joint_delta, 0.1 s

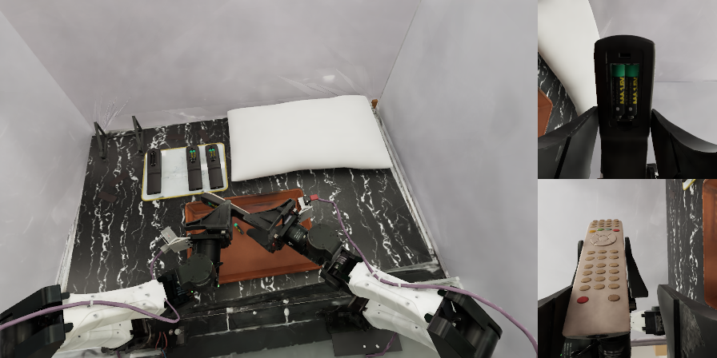R joints 45 58 19 36 -4 91, 213 -23 216, 65 76 -5, -5 -3 -100, 82. L joints -69 73 29 43 -67 -91, 250 43 234, 100 -4 0, 0 0 100, 49. Camera -83 -50 917, 52 -3 -85, -8 -100 -1

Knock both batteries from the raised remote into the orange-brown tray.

R499497514498504494500 L500499498495500502458
